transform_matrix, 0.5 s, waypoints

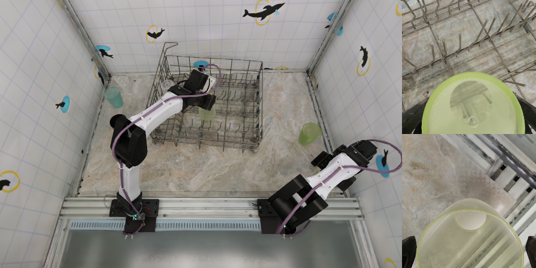R 114 -471 105, 18 -20 -96, -77 -63 -1, 95. L 441 -2 167, 54 -34 -76, -53 -85 0, 66. Camera -177 -10 954, 49 4 -87, 1 -100 -4
right matrix: 0.610 -0.773 0.175 0.114 -0.747 -0.634 -0.199 -0.471 0.265 -0.010 -0.964 0.105; gripper: 0.095
left matrix: 0.646 -0.534 0.545 0.441 -0.409 -0.845 -0.344 -0.002 0.644 -0.001 -0.765 0.167; gripper: 0.066

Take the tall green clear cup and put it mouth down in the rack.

right matrix: 0.610 -0.773 0.175 0.114 -0.747 -0.634 -0.201 -0.471 0.266 -0.009 -0.964 0.105; gripper: 0.096
left matrix: 0.638 -0.534 0.554 0.443 -0.403 -0.845 -0.350 -0.003 0.656 0.000 -0.755 0.169; gripper: 0.025
